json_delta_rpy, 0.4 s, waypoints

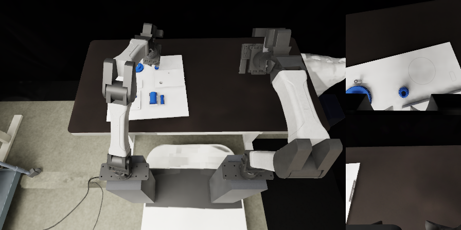R 335 -250 237, 77 1 -64, 0 -100 -1, 72. L 521 146 56, 53 -10 -84, -19 -98 0, 28. Camera -192 38 848, 47 1 -88, 0 -100 -2

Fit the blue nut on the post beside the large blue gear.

{"right": {"position": {"x": -0.1, "y": 0.2, "z": -0.3}, "rotation": {"roll": 0.0, "pitch": 0.1, "yaw": 0.1}}, "left": {"position": {"x": 8.0, "y": -4.7, "z": 4.7}, "rotation": {"roll": -0.5, "pitch": -1.6, "yaw": -0.5}, "grip": 0.39}}
